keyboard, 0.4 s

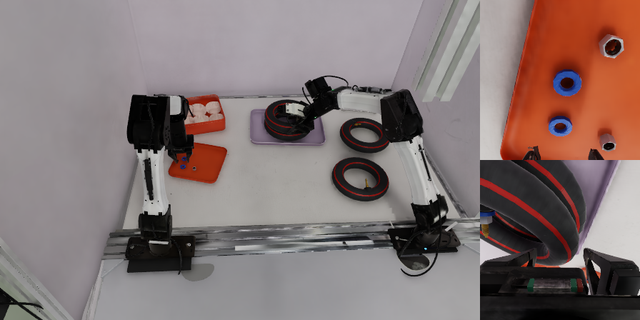R 197 855 1044, -59 76 28, -2 34 -94, 64. L -210 896 895, 0 100 -2, 100 0 10, 32. Camera 939, 0 71 71, 100 0 0

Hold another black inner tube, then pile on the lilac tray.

R> d49 r7 s70 k1 e20 l1
